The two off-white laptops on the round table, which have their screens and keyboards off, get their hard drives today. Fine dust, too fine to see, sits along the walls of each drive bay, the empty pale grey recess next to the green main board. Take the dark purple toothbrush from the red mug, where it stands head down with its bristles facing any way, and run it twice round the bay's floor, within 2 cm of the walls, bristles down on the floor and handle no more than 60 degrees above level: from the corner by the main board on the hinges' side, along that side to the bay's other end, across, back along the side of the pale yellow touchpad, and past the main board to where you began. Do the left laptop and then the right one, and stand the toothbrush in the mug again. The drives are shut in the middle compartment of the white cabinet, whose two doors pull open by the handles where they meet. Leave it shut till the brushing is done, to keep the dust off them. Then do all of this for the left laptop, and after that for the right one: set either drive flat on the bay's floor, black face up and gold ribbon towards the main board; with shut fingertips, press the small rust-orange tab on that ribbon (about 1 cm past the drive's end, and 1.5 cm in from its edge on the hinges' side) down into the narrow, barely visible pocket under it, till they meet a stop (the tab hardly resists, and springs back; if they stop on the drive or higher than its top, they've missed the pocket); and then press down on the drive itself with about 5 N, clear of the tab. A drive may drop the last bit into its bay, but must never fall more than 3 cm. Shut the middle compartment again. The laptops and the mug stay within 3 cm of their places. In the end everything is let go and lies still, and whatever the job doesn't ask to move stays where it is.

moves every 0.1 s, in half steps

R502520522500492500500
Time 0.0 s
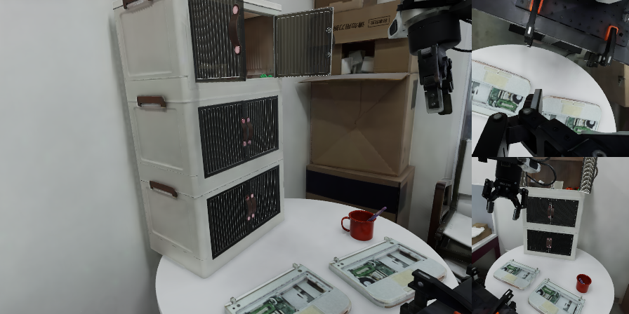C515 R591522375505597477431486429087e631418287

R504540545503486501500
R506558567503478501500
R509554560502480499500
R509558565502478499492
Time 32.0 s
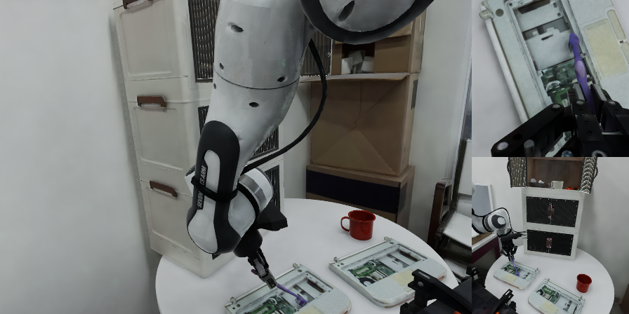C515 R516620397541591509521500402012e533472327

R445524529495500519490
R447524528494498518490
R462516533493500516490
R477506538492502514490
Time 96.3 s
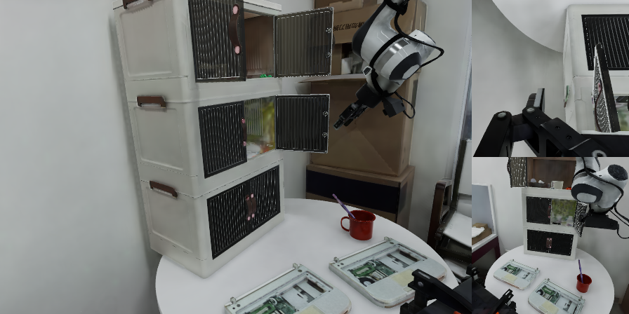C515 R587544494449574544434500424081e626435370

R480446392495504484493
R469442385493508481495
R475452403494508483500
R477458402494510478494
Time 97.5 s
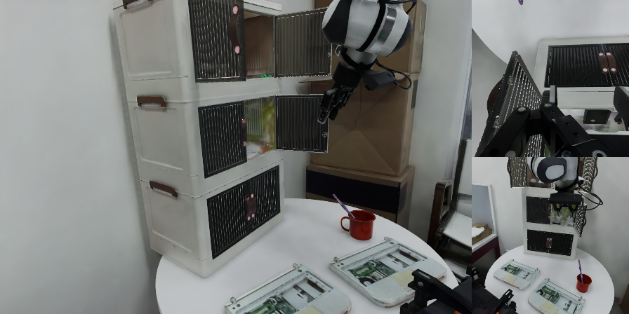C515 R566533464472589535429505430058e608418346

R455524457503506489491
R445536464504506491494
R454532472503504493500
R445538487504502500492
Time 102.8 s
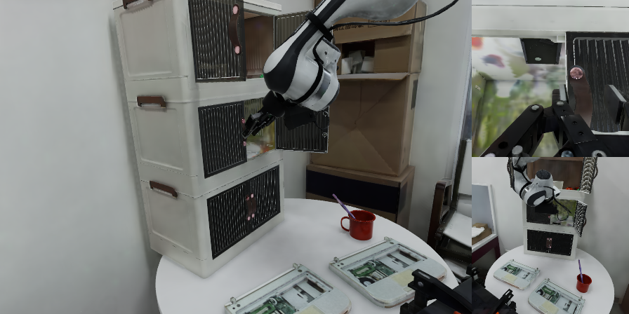C515 R508541472444568548435500424042e606440377

R479512523
R484514517
R488516515
R489514512497500499480
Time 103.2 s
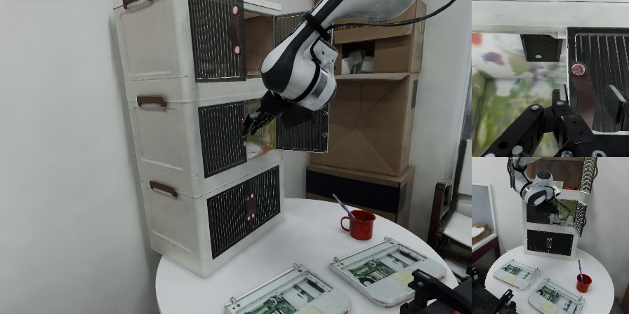C515 R508541473444568548435501424040e605441377

R486514508497498499480
R488512507497498499462
R490508506498500501472
R494506506500500500481
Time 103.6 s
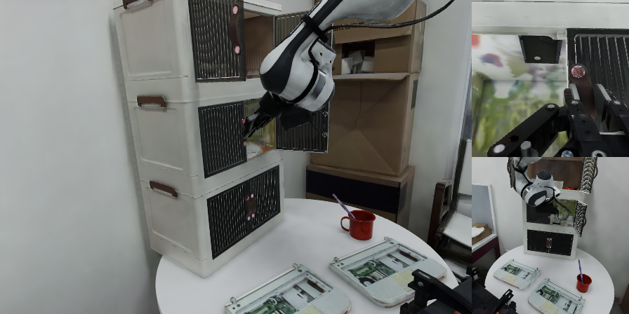C515 R507542474444568547436500423020e604441377

R494506506500500500481
R494506506500500500481
R494506506
R494506506
R494506506
R494506506
R504504495497504499490
R514502484497508499490
R530502465496516498490
R546500445494524494490
R559500421493534493490
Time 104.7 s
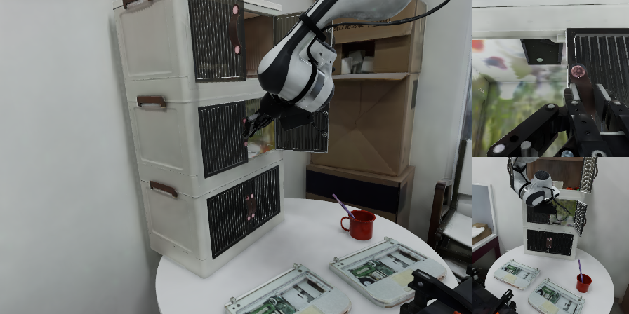C515 R508542472447568550431499428020e602439375

R570500400489540490490
R561500408489532490490
R556500397489532490490
R552500390489534490490
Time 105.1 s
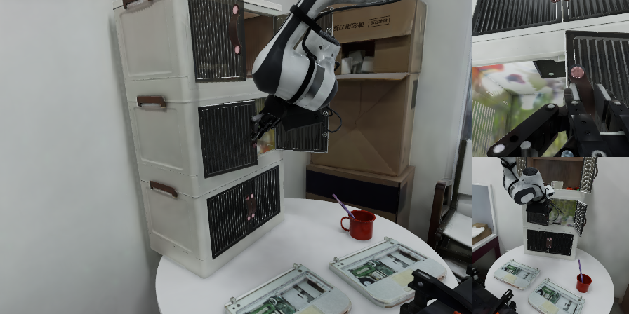C515 R515542463458572556420499441020e594432366

R541498406491526494490
R536498407491522494490
R531498410492516495490
R527498418494512494490
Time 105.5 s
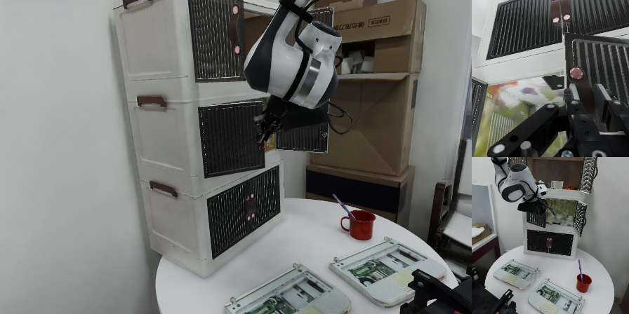C515 R518542454467574558412499452020e587427356

R522498425494506494490e488468435
R516502446497492495540
R511504465498480497540
R507508481498468497540
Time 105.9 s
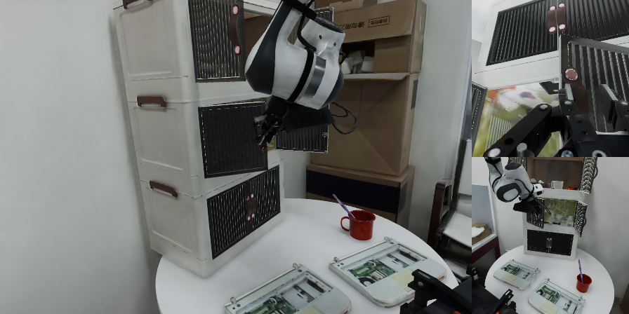C515 R518542448466575557414500449035e588425353

R511510495496466498540
R505510504496464498540
R488512507497462499534
R468512508497460502524
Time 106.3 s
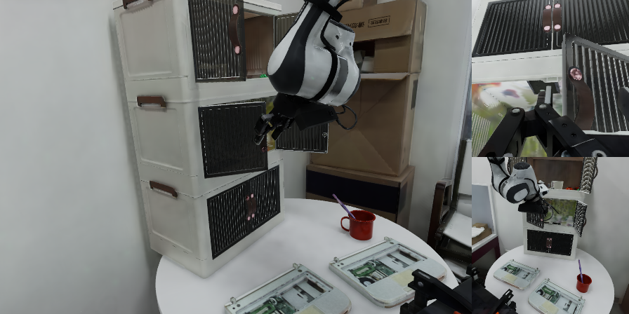C515 R519542450458576550424501434071e597425358

R452510511497458502515
R455506504498468504506
R465504496499480503500
R472504482501488502500
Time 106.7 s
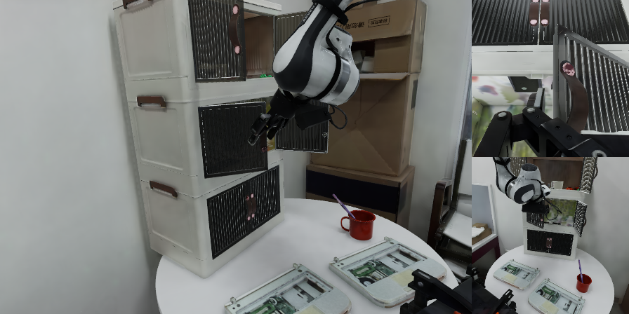C515 R515543451452576543433500426082e603428363

R475504471500490500500
R484508456500484500500
R497514443499478498500
R506522423499468498500
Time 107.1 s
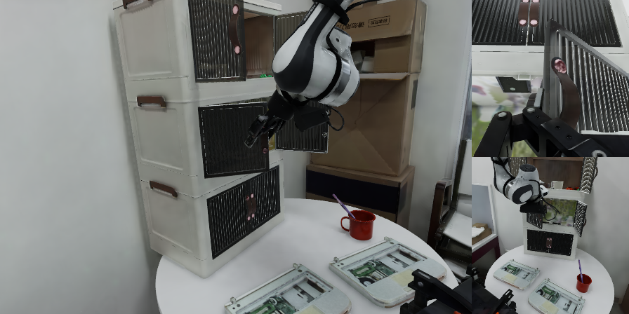C515 R512544446449577540438499422082e605428364

R513528412498464497500
R518532404498460497500
R517534398500458496500
R512528405501462497500
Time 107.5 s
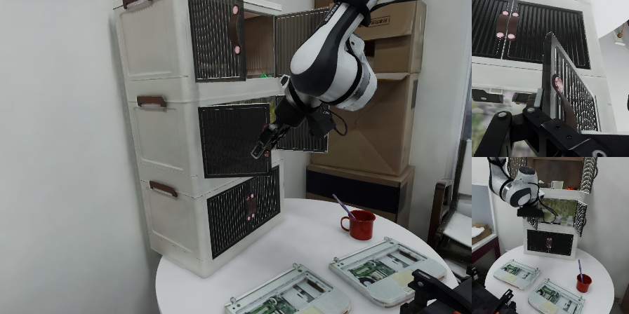C515 R515549434445578529452500412082e613429365

R505526405501460497500
R498526402499458498500
R496522411499460498500
R489524410499458498500
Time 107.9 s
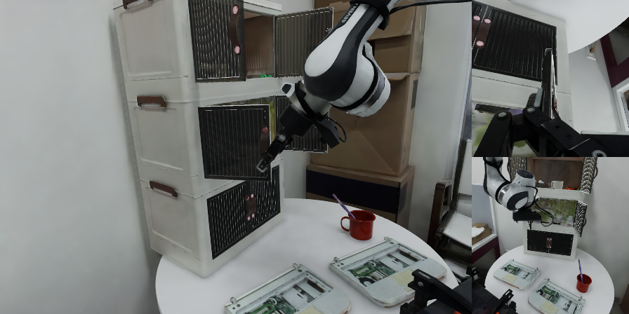C515 R515554421443580518469499405082e619431367

R484526409501454497500
R482520422502460499500
R470514422501468502500
R459508422501476502500
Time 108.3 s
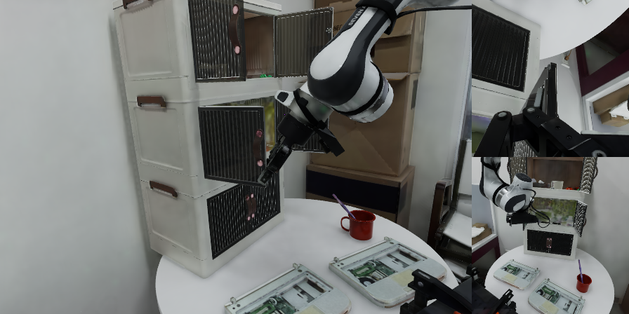C515 R512558411442581508485499401082e620433369

R454504422503480501500
R447500429503484501500
R450496442504490500500
R456496456506496501500
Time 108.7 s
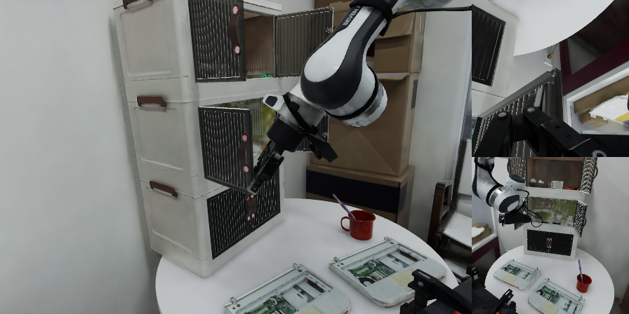C515 R504559401441581502494498400082e616434370

R467496469
R480494482
R485494488
R488492491
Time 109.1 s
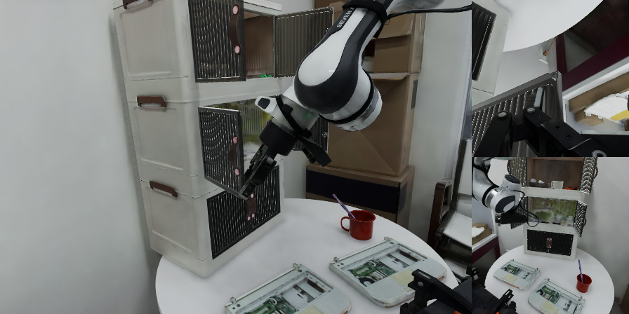C515 R500559397441581501495498400082e612434371

R487492494503504498500
R486490492
R484490493504504500500
R482488494504506500500
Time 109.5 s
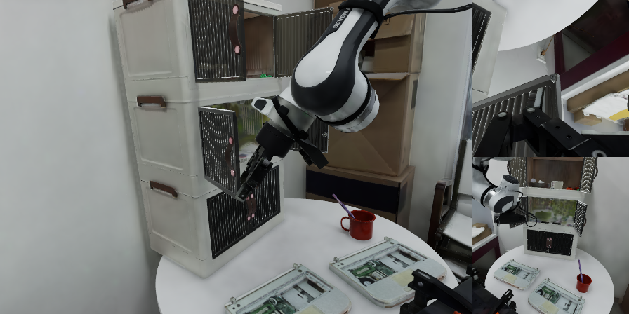C515 R498560395441581501495498400082e611434371

R486488497504506500500
R491488501504506500500
R498488504506504499500
R500488507506504499500
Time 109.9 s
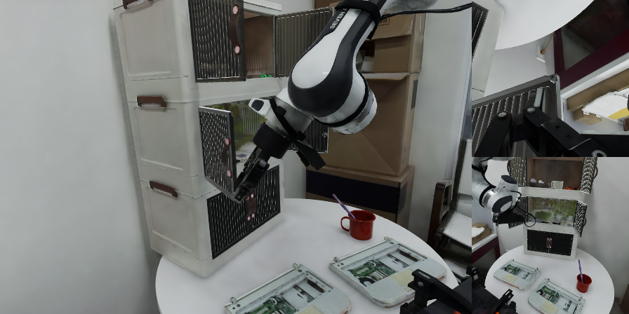C515 R497560394441580501495498400082e609434371

R501488506505504497500
R501488506505504497500
R500490504503504498500
R501492502
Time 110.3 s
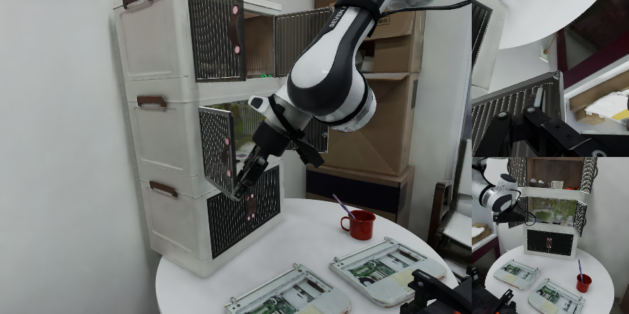C515 R497558395441581503494499400082e608433369

R502496499
R503500498
R505504497
R504506495
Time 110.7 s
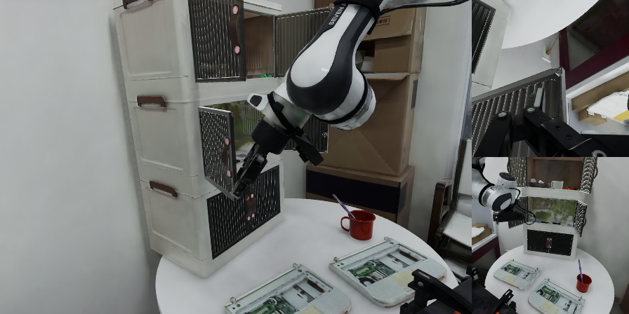C515 R497558395442581504493500400082e607431368

R504504495
R501502497
hold
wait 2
R516500476
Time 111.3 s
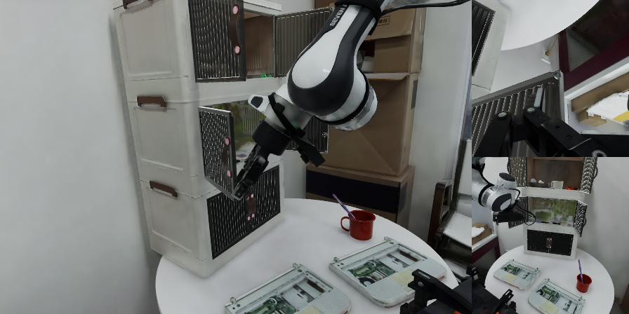C515 R497558395442581504493500400082e607431368

R532500452
R552490475501504494500
R565478507504508488500
R566470534505510485500
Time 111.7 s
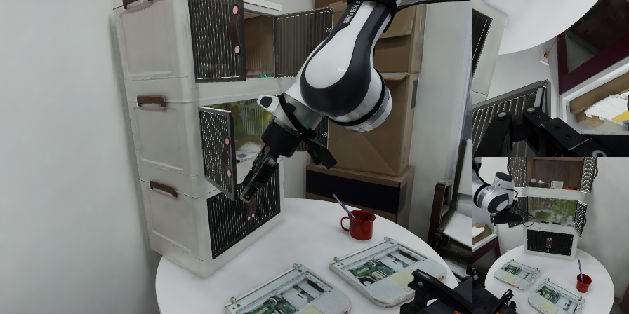C515 R503558392442581505491500400082e610429366

R564466557506512480500
R559468565505512478500
R557466573504512476500
R540472557502510480500
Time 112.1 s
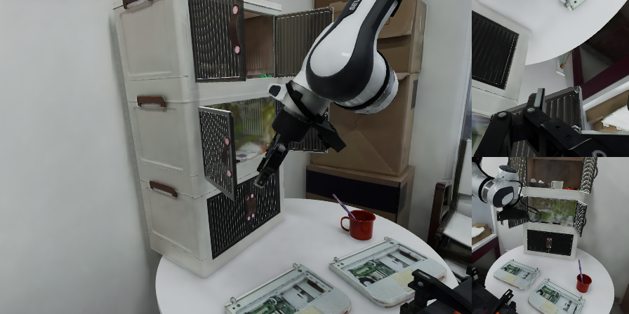C515 R511554402449585511485504401082e612424358

R536466562502510480500
R534462566502510480500
R537456576503512479500
R531462561504510483500
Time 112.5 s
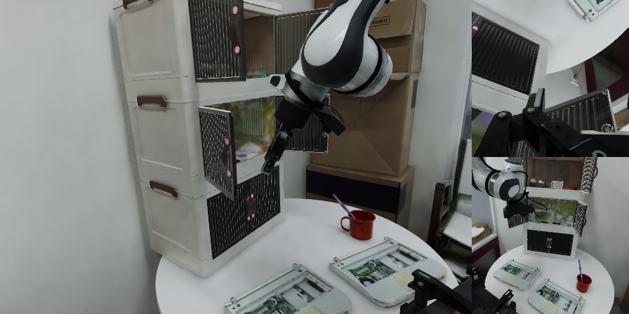C515 R516550411457589515480507402082e610420352

R530458564504512483500
R531456565503512482500
R535450575503514482500
R529456562502512485500
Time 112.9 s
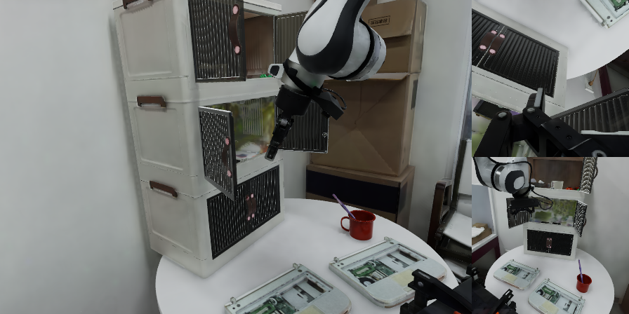C515 R520544421463591520475511404082e608418346

R530444578504516483500
R532432593505520481500
R526414614507524481500
R520400624510526482500
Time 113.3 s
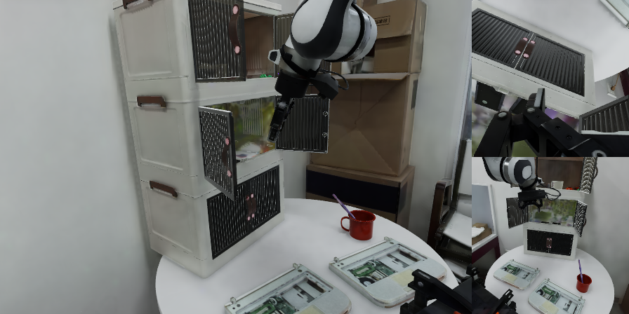C515 R524535434471592527466517408082e605416343

R502410614508526490505
R492428601508524497505
R483444590507524503500
R487472562501516502500
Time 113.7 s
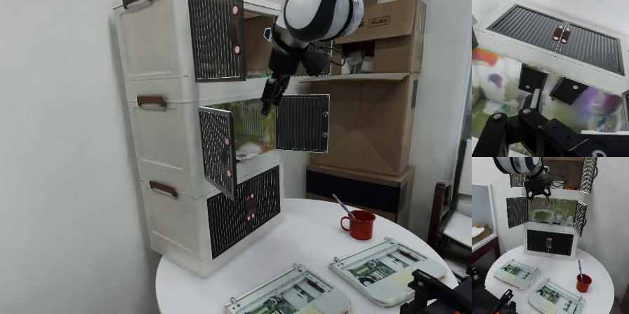C515 R523522449476589537454523414087e604417343

R471504560497516511500
R457526564497516521500
R455536563498514523500
R448560560496512528500
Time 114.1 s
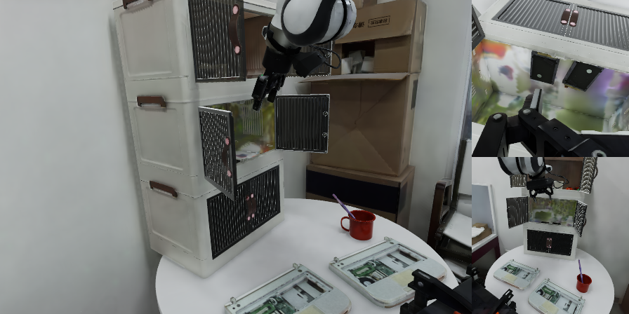C515 R518521456471587541445520419087e604419349

R448580556496510531500
R447588552495508534500
R461576540496504524500
R467572534495504519500
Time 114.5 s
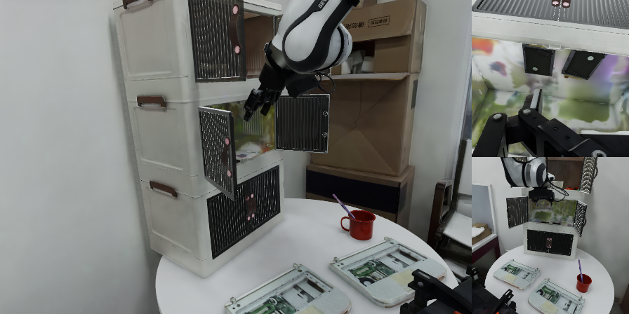C515 R513530461460582542439510422087e604426360

R471562532496504517500
R473556529497502514500
R476554526496502512500
R481550523496500509500
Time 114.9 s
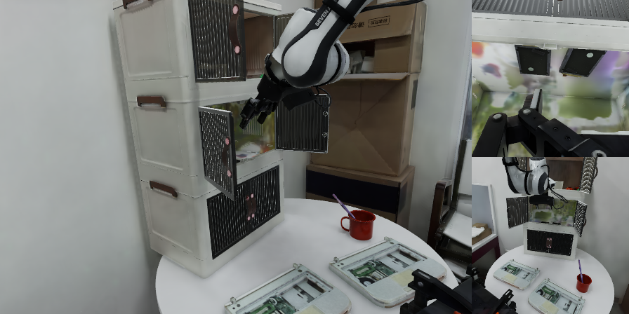C515 R509535463455579542437505423087e604430366

R483546522498500508500
R487544520498500508500
R487542517499500506500
R487542517499500506500
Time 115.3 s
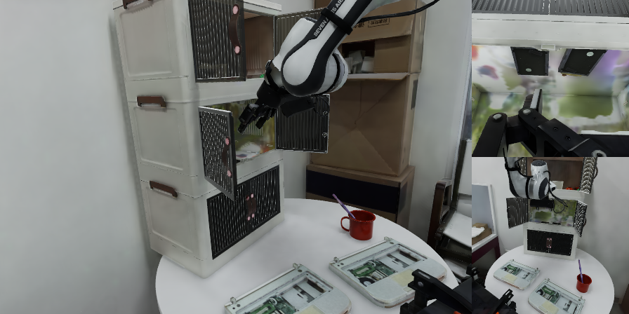C515 R508538464452577542436502423087e604433370

R487540517499500506500
R491536515
R492532514
R496526512
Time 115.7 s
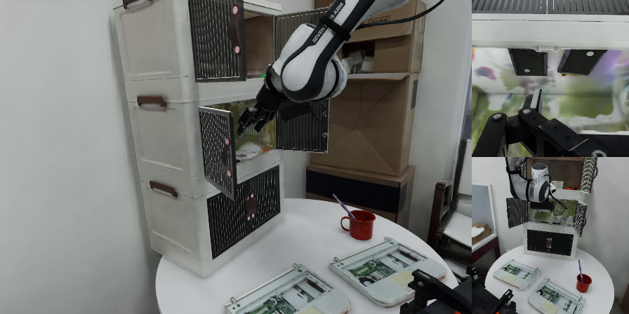C515 R507540465450576542435500424087e604435372

R497524511
R497522511
R498522508
R498522508
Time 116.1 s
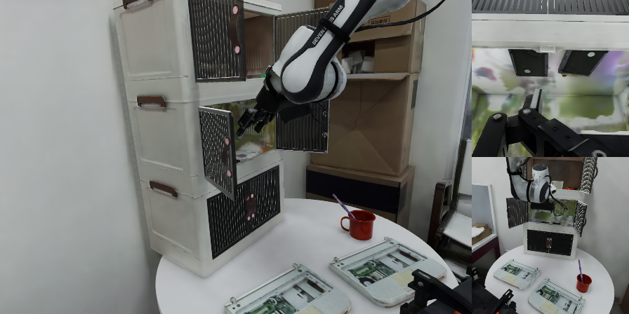C515 R507541466450576542436500423087e603436373

R499518506
R498510504
hold
R500496500
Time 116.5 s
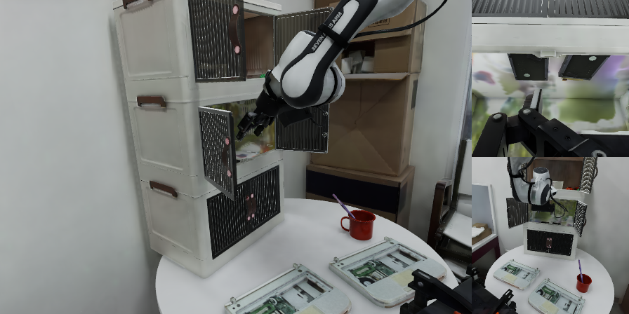C515 R506544467450576541436500423087e603438374

R502494499
R503496498
R503498498
R502498496
R502498496
R502498496
R502498496
R502498496
R524484497489506490500
R544470499480512479500
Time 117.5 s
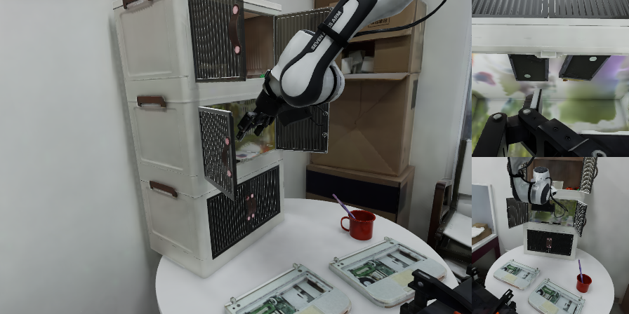C515 R507544467452578540435500424087e603437374

R520484490481512481500
R491496485488512489500
R464516475492510495500
R458538481499506503500
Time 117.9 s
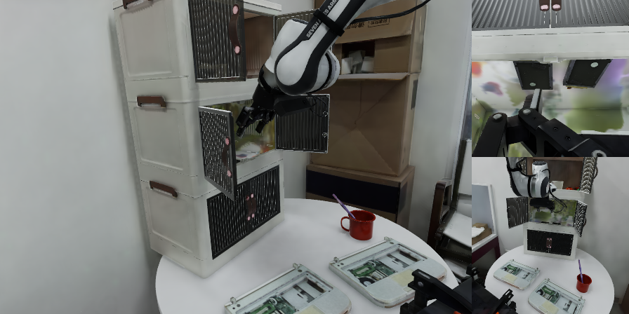C515 R507542465460583538431500428087e600434370

R465544493503502505500
R476540508508500509500
R483540515509498511500
R485540514507498512500
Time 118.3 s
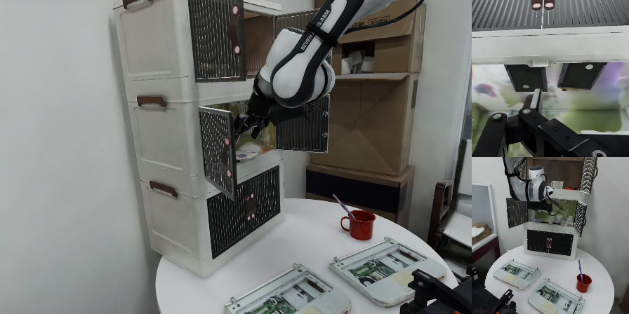C515 R504546464458581541431501428087e595436371

R484538512506498510500
R483534511506498510500
R480530510508498509500
R479528511507498507500
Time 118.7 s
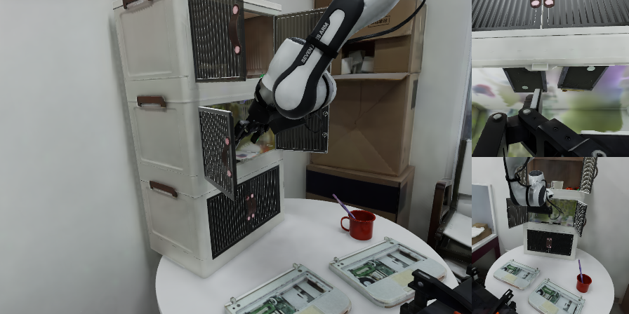C515 R503549465456579543431500428087e593438373

R482526509504498507500
R484520508503498505500
R489516509503498505500
R492514510
